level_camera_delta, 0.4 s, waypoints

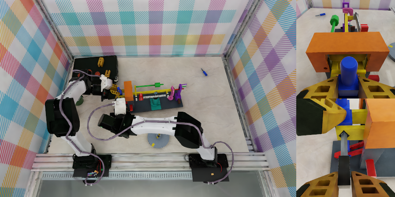R -153 812 405, -14 52 84, 99 4 14, 12. L -173 789 499, 93 34 12, 13 1 -99, 20. Camera 960, -1 87 50, 100 1 0

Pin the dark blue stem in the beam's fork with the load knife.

R496500520500501501488 L500500499500500500480
